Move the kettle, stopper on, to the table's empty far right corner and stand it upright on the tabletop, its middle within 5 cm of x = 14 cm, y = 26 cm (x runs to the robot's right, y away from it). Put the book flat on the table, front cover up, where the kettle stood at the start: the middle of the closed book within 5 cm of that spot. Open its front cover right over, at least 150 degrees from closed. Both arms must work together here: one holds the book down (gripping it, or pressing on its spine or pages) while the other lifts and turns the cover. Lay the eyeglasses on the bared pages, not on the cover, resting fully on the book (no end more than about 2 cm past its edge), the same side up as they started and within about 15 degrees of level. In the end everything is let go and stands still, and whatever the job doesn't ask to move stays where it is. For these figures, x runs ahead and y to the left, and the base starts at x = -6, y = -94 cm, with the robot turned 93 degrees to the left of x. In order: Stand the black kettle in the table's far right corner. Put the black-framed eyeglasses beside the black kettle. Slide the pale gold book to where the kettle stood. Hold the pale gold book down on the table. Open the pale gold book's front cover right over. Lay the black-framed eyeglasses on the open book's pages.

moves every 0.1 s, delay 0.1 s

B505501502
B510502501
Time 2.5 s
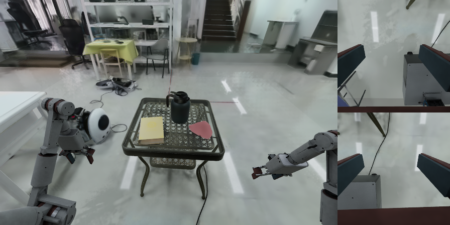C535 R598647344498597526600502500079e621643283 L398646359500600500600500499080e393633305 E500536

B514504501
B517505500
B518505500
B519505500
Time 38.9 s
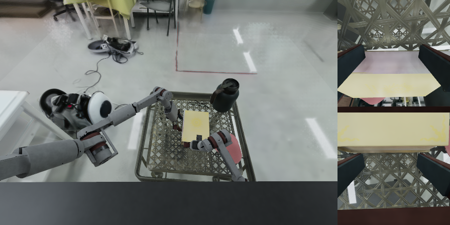C555 R542698329505593536599500487077e590655237 L525705366542591494514500599080e433620306 E500555

R506470511498500505495 L501499501e494494507
R510478516498499508495e509498519
R518487523495498512490e517498521 L502500500
R524493529493497516490 L502499500
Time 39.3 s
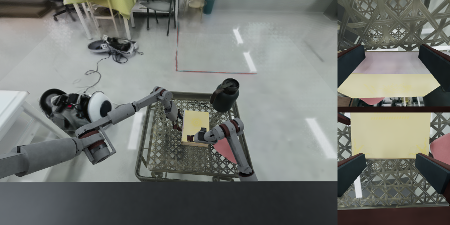C555 R544687333495595532599509489072e590654245 L525705367542591494514500599080e432619307 E500555

R529494533493498518490 L502499499
R530495534492498518490 L502500499
R531495534491498518493 L503500499
R529494535492498519500 L503499500
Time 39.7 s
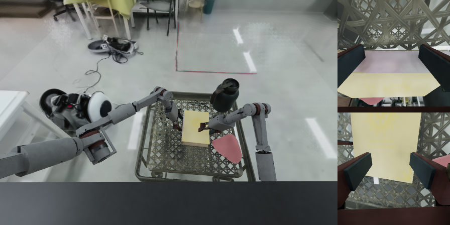C555 R555685347467592519593535491058e599652256 L526705367542591494514500599080e433619307 E500555

R526494531493499516500 L503499500
R523495526493499514500 L502499500
R514496518496499510500
R509497511498499505500
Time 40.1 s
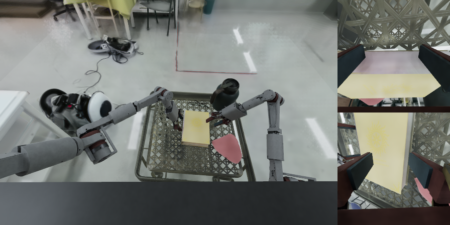C555 R565683359446584509583555489057e605647270 L526705367541591494514500599080e434618308 E500555

R504499504
R502499502
hold
hold
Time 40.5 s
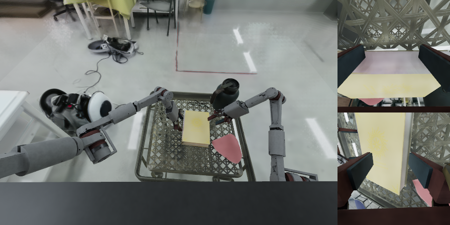C555 R567683360443582507581557489057e607645273 L526705367542591494514500599080e433618308 E500555

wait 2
R498505499 L501499500
R496511499 L501500499
R492519499500501500500 L501500499
R489526498 L502499500
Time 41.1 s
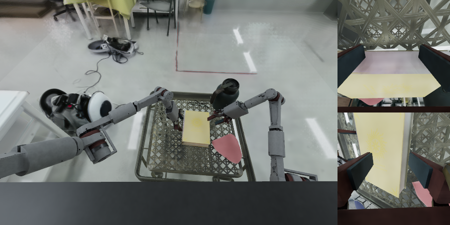C555 R566686361443582508581557489057e606646272 L526705367542591494514500599080e433618308 E500555

R487521497
R486513498
R487505500
R490499501
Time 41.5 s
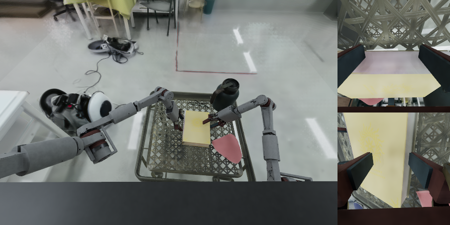C555 R561694361443582508581557489057e603647269 L527705367542591494514500599080e434618308 E500555

R494494501
R498491500
R497485500
R495480501
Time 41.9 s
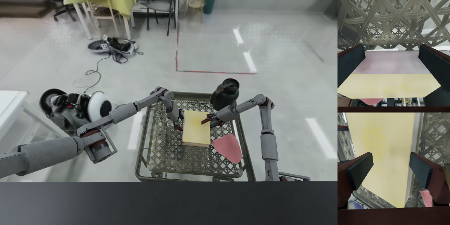C555 R559692360444582508581557488057e602647270 L527705367541591494514500599080e434618308 E500555

R489472502
R484465503
R479465504
R475467505 L501499500
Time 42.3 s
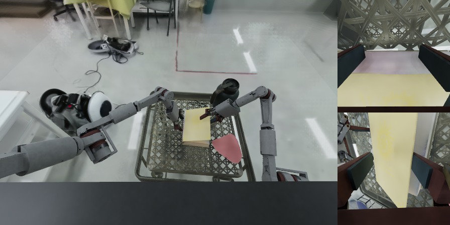C555 R554680361443582507581557488057e599645274 L527705367542591494514500599080e434618308 E500555

R471469505
R469471505 L501500500
R467475505
R465477506 Le498497503
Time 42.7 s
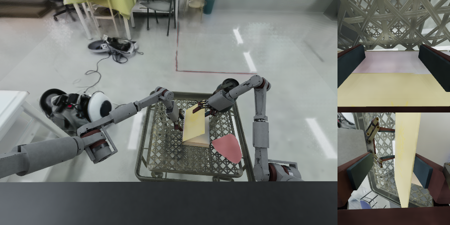C555 R541667363443582508581557488057e591642281 L527705367542591494514500599080e434618308 E500555

R463482505 L501499500e498497503
R463487505
R473493503
R483496502 L501500500
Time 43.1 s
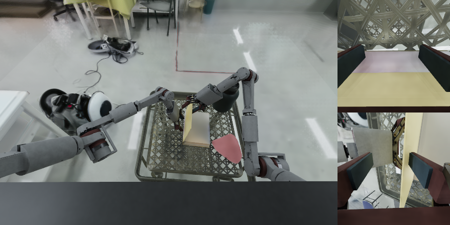C555 R527660365443582508581557489057e583639285 L527705366541591494514500599080e434618308 E500555

R492498501 L497496497
R498498500 L492492495
L488491491502501501460
L485491488503503501460
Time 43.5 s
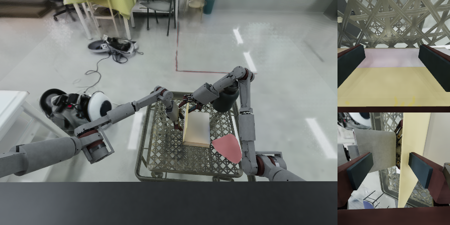C555 R524660366443582508581557489057e581638286 L526702365542591495514499599075e430619308 E500555

L488494483507508502460
L491497480511511504460
L492497471515515506467e487527474
L490495465519519507482e487532466
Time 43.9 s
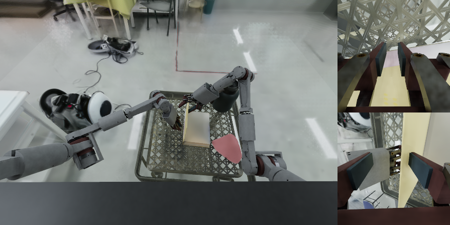C555 R524660366443582508581557489057e581638286 L521699358537593503528486595010e420626304 E500555

L492495460519520506500
Re506500501 L490496461519520507500
Re506500501 L490496462519521507500e487525465
L490496462520521507500e500538439
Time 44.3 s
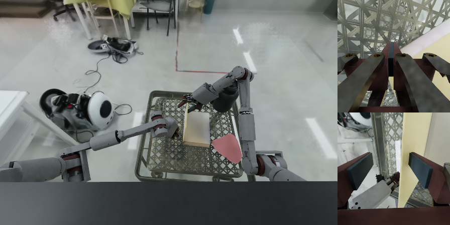C555 R523659365443582508581558489057e582638286 L516696343530593522557464574000e413637291 E500555

L500496466519520507500
L508496471519521507500
L517496481520521507500e522522432
L526496486520521508500e525515437
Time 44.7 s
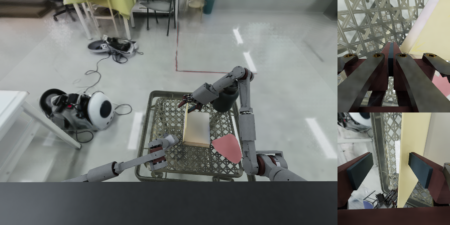C555 R523660366443582508581557489057e582638286 L516693332529586542581454536000e415650266 E500555

L530495490520521507500
L531494493521522507500
L530494495521522508500e511503463
L531495494521522508500e508501469
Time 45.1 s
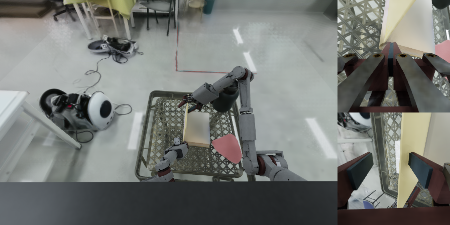C555 R523660366443582508581557489057e582638286 L529690330537572558592461491000e422654247 E500555

L529495494520521507500
L527496495518519507500
L523498502515515506500e503499493
L520500506510511504500e507499496
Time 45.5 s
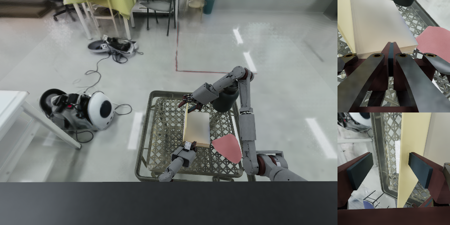C555 R523660366443582508581557489057e582638286 L541687329549558565586480454000e423655240 E500555

L517503514505506502500
L516505522503503500500
L512504520e519496498
L508503514e520496489
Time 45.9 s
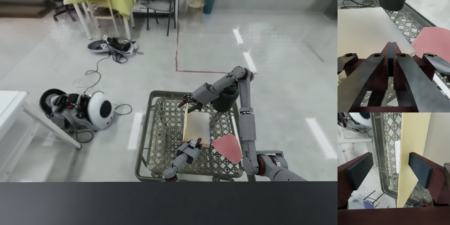C555 R523660366443582508581557489057e582638286 L548689336553554566582487445000e427654242 E500555

L505502504
hold
hold
hold
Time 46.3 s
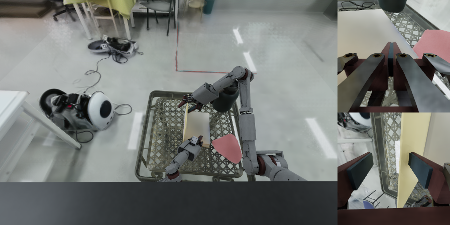C555 R523660366443582508581557489057e582638286 L550689338553554566582487445000e432653240 E500555

hold
L501503499
L501506500
L500508500
L500509499e507498488
L499508499e508498486
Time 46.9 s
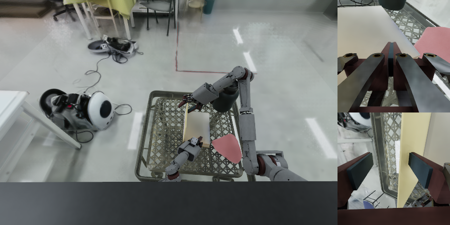C555 R523660366443582508581557489057e582638286 L550692338553554566582487444000e432653239 E500555

L499507498
L499504499
L500503499
R494500501 L500503499
